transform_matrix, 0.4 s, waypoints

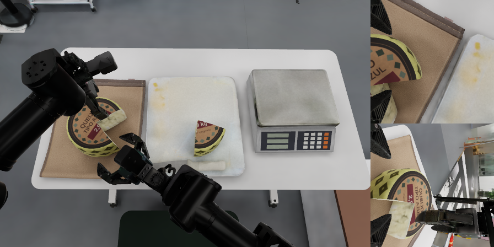R 376 231 129, 50 77 -40, 84 -55 0, 95. L 536 269 104, 8 -15 -98, -89 -45 0, 94. Camera 170 -9 866, 37 0 -93, 2 -100 1
right matrix: 0.216 0.838 0.501 0.376 0.340 -0.545 0.766 0.231 0.916 0.005 -0.402 0.129; gripper: 0.095
left matrix: 0.442 -0.894 0.077 0.536 -0.880 -0.448 -0.154 0.269 0.173 0.000 -0.985 0.104; gripper: 0.094

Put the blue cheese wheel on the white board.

right matrix: 0.220 0.841 0.494 0.393 0.342 -0.541 0.768 0.264 0.914 0.000 -0.407 0.084
left matrix: 0.445 -0.892 0.083 0.537 -0.879 -0.452 -0.153 0.272 0.174 -0.004 -0.985 0.105
